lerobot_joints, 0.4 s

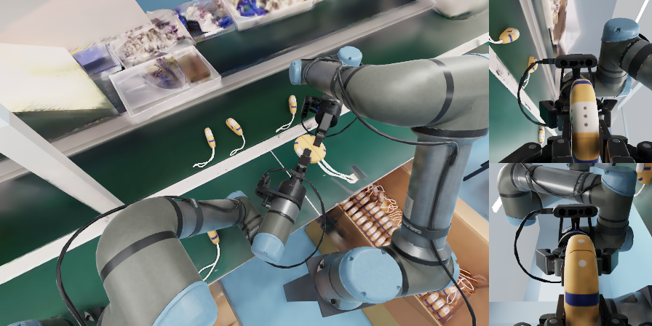R joints -92 -128 -84 -149 122 -91, 367 -390 212, -81 59 0, -1 0 -100, 27. L joints -154 -143 -91 53 117 -91, 341 -348 212, 81 -59 0, 0 0 100, 26. Camera 0 -92 822, 50 -10 -86, -19 -98 0
{"right_j1.pos": -92.3, "right_j2.pos": -127.6, "right_j3.pos": -84.1, "right_j4.pos": -149.4, "right_j5.pos": 122.3, "right_j6.pos": -90.5, "right_grip.pos": 31, "left_j1.pos": -154.4, "left_j2.pos": -143.4, "left_j3.pos": -90.9, "left_j4.pos": 53.1, "left_j5.pos": 117.1, "left_j6.pos": -90.6, "left_grip.pos": 30}

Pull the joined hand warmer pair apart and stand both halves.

{"right_j1.pos": -93.8, "right_j2.pos": -128.7, "right_j3.pos": -82.1, "right_j4.pos": -150.3, "right_j5.pos": 120.8, "right_j6.pos": -90.5, "right_grip.pos": 0, "left_j1.pos": -154.2, "left_j2.pos": -142.1, "left_j3.pos": -94.1, "left_j4.pos": 55.1, "left_j5.pos": 117.0, "left_j6.pos": -90.6, "left_grip.pos": 0}
